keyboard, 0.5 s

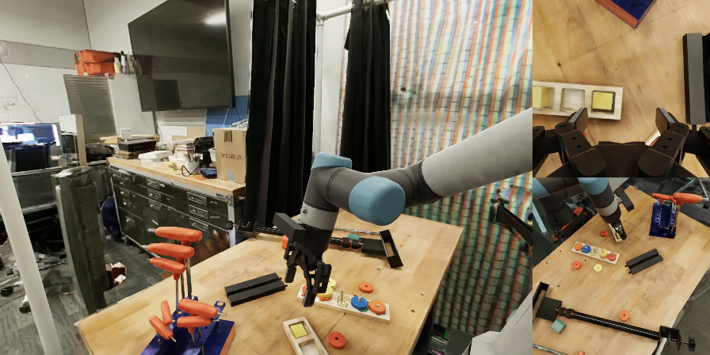R 62 378 496, -25 96 -10, -38 0 93, 77. Camera 465, 0 24 97, 100 2 0

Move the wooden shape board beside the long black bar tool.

> f4 s5 e1 x1
